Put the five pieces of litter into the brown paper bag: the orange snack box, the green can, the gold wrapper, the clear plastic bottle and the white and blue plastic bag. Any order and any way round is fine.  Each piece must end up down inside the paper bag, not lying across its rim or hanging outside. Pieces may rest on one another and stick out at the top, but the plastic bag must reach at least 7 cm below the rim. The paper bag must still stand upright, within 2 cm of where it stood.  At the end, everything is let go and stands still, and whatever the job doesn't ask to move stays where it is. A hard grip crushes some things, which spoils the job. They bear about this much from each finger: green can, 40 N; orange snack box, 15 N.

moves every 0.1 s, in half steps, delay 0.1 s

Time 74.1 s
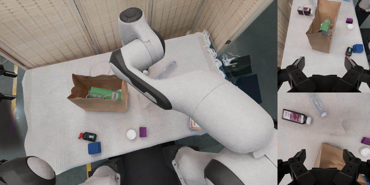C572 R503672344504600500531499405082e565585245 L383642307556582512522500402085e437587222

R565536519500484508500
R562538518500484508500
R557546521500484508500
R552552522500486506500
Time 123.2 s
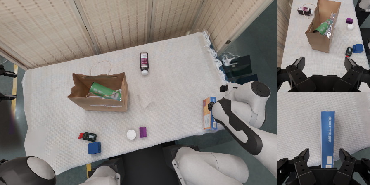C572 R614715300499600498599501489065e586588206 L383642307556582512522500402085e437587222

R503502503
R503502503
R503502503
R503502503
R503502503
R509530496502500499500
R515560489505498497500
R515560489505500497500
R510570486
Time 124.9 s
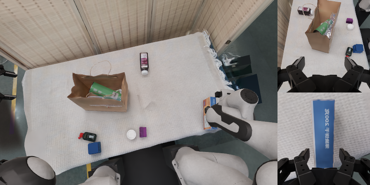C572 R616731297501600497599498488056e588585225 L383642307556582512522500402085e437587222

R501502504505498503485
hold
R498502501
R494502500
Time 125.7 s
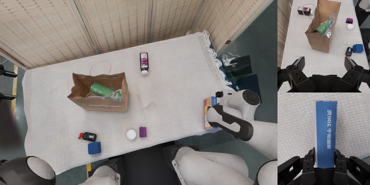C572 R616731298500600500599500490034e589585225 L383642307556582512522500402085e437587222

R484462500
R470422503
R443390506498506500500
R426364514502514499500
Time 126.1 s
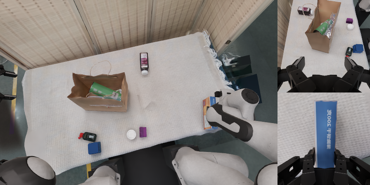C572 R614729298500600497600500491034e588585221 L383642307556582512522500402085e437587222

R411356518507528498500e487556309
R405358517509540498500e492560329
R397368515507544498500
R395378515507546498500
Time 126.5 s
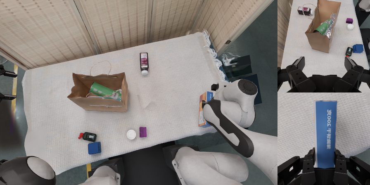C572 R600713301499600497598501480034e586589203 L383642307556582512522500402085e437587222

R398384513503544495500
R400388514503542495500
R401390514501540494500
R401390514501540494500
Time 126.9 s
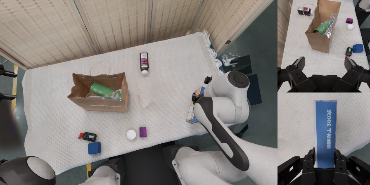C572 R582699304498600499592501462034e586593193 L383642307556582512522500402085e437587222

R404390513501540494500
R404390513501542494500
R406390513501542494500
R406392513500542494500
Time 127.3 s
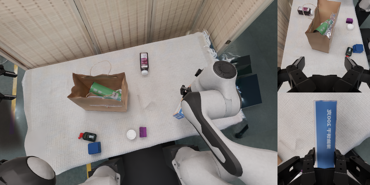C572 R565686307498600500585502447034e586594193 L383642307556582512522500402085e437587222

R405394515500542494500
R404398519497542495500
R401404522497542495500
R399408524495542495500
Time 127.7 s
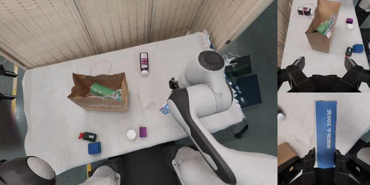C572 R548673309497600502574503433034e584593194 L383642307556582512522500402085e437587222

R405422523496540493500
R414432523494538492500
R425440520494534492500
R427446519496534493500
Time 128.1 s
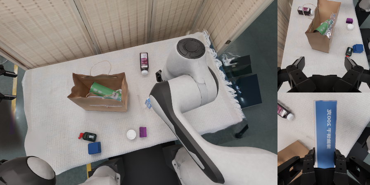C572 R532663312497600501563503422034e580590200 L383642307556582512522500402085e437587222

R427446519496534493500
R430448517498534493500
R428450517498534493500
R425452518498534493500
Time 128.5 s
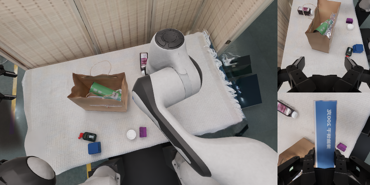C572 R518658314498600501553502415034e576587208 L383642307556582512522500402085e437587222

R427456519498534493500
R425460518498534493500
R425462520497534495500
R427464520498534493500
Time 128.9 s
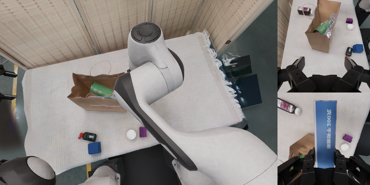C572 R502655315497600500541501409034e572585216 L383642307556582512522500402085e437587222

R426468522498534493500
R426470524498534493500
R429472527500534492500
R430474530500534492500
